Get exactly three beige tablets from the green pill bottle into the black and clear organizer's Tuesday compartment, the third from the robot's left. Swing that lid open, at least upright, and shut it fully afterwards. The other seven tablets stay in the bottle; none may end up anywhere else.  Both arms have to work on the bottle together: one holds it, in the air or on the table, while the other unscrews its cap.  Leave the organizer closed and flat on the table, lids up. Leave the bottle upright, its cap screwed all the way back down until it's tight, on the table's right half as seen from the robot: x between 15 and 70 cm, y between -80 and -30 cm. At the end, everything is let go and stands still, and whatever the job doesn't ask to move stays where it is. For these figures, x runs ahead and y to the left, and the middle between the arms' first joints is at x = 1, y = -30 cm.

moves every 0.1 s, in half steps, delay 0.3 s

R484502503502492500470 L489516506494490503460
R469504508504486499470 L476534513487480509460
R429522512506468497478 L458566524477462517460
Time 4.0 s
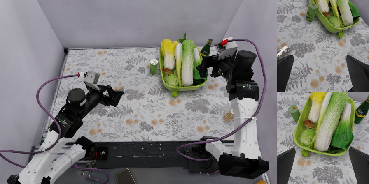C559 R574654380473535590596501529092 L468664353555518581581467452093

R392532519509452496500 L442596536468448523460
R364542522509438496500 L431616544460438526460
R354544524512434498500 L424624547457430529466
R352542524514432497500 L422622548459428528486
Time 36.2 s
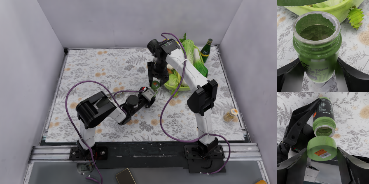C559 R517693377483598508598517506049 L514722379569516571568519430049

R538432454576494559490 L370468482478486547490
R531426461583490559490 L366480479475486550490
R498452490574480547490 L363506477474486554490
R473480509561472533490 L366520479472484554490
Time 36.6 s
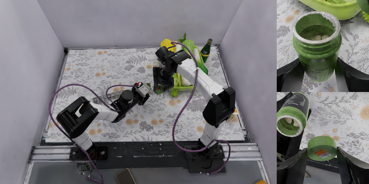C559 R524694368472594520596527508049 L502711380562523575571523434049

R431504546550460515490 L369522485474484554490
R404520563543452502490 L369518489478482553490
R383526578540446494490 L370518490479482551490
R369530580539440488490 L370518490481482550490
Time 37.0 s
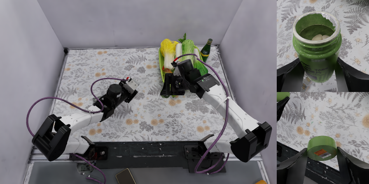C559 R528688361452575544587541525049 L480705379548538579573532440049

R364516587539440490490 L385518494484484546490
R362502590543438492490 L398516497490484541490
R364502585541438492490 L420522499492488532490
R366510579539436490490 L435530502495492525490
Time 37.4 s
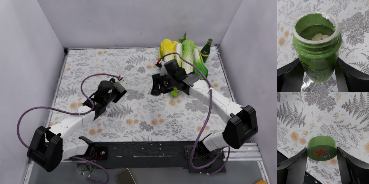C559 R513698372446575538579531552049 L458707378526553581572545447049

R368518574537438489490 L451542497494494520490
R371522570535438489490 L462554491491496518490
R387520558529446490490 L475550488490498514490
R403518545525452491490 L482540493490500512490
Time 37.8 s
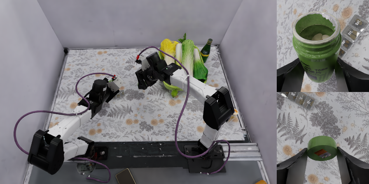C559 R496700384441573534565518573049 L447709379515556582570552451049

R428510528517466495490 L489532496491500508490
R442502517514474499490 L493528495491500508490
R460500504508482500490 L497526494491502506490
R471500495506488501490 L497524494493502505490
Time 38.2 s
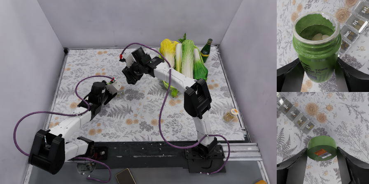C559 R479704396438573529546504589049 L443713378511558581569554452049

R476502492504490501490 L497524494493502505490
R478502490503492504490 L497524494491502506490
R478502492503492504490 L499520494493502505490
R478502492503494504490 L499514494494500503490
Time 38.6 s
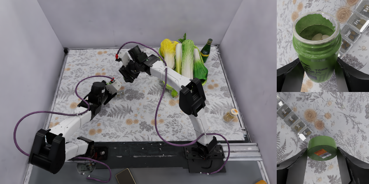C559 R477704398437572528542501591049 L443714378511558581569554452049

R478502494503494504490 L499506496
R483502497 L499504496
R488502502 L499504496
R495500507 L499504496
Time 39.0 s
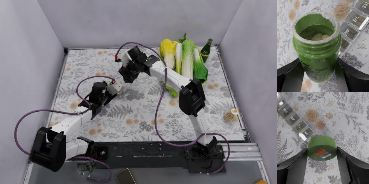C559 R476704397437572527540501592049 L443716378510560579567555450049

R499498506 L499504496
R501498504 L502502498
L502502498
hold
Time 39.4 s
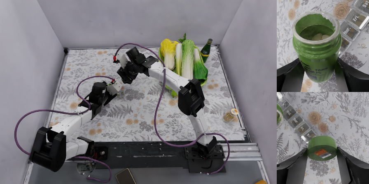C559 R474704396435571527538501592049 L443716378510560579567555450049

R504502501
hold
hold
hold
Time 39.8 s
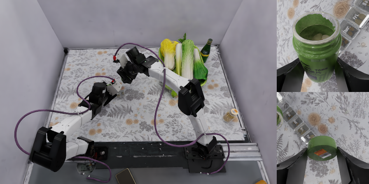C559 R474704396435571527538500592049 L442716378509561579567555450049

L491504496497502505490
L482510491492504510490
L458518484486510521490
L439522479481512528490
L422522478478514535490
R502502498 L422520476477518537490
R498504500498500498490 L429518479477520537490
R495506505495500497490 L431514483477520537490
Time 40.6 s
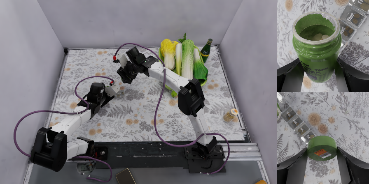C559 R474704396435571527538500592049 L436719376504567574561557445049

R481506518 L445510488475518539490
R467502529 L456510494475516539490
R467496529500500500490 L470504504475512541490
R474492523 L476492513478508543490
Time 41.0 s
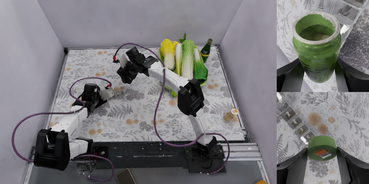C559 R473704397435571527538500592049 L424723372495575565548559435049

R491492508 L485486519481506540490
R496490503 L494484520483506538490
R505494493 L493484516487502529490
R505494493 L492482514492502522490
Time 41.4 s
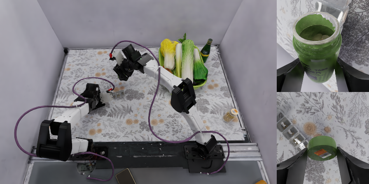C559 R468705403435571527538500592049 L420727370484583554533556424049

R501492496 L492480512497500515490
R502492498 L494480509500500508490
R500492498 L496482509501500506490
R500496498 L498482509
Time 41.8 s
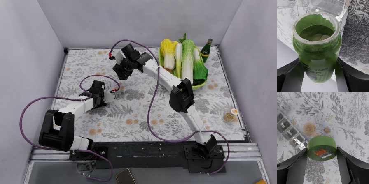C559 R468705403435572526538501592049 L419728372474584548524554420049

L498482509
L498484509
L499488506
L500496502
